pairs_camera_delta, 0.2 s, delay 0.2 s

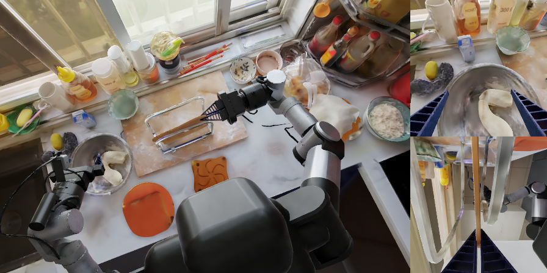R -10 -64 896, -92 38 -6, 39 91 -16, 7. L -424 76 910, -10 -62 78, 99 -15 1, 103. Camera 1065, 0 -24 -97

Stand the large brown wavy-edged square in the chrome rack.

R: position x=+4 y=+0 z=+5 rotation rx=-0.8 ry=-1.3 rz=+0.3 grip=-7
